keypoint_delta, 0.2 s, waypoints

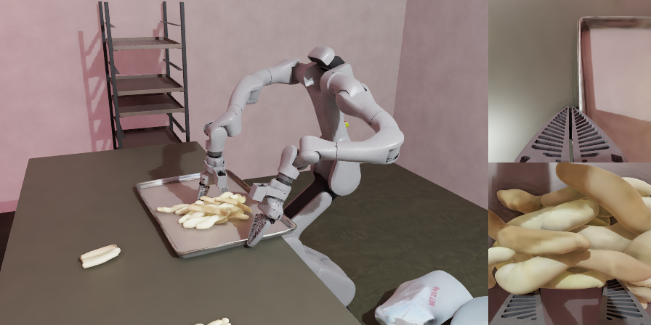R -132 809 1688, -7 99 14, -92 -1 -40, 119. L 25 803 1384, -45 86 -23, -43 2 90, 1. Camera 827, 0 34 94, 100 0 0

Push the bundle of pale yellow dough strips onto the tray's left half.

R510502487504498499506503495 L501501503497500507500500499
